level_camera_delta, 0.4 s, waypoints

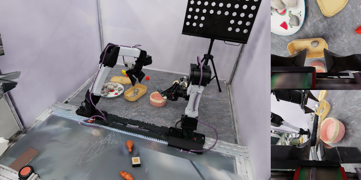R 194 713 1014, -80 18 58, 36 90 22, 32. L 8 733 1190, -29 92 26, 68 1 74, 65. Camera 817, 0 56 83, 100 0 0

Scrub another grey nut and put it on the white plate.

R500500500500500500468 L501531501501500497491
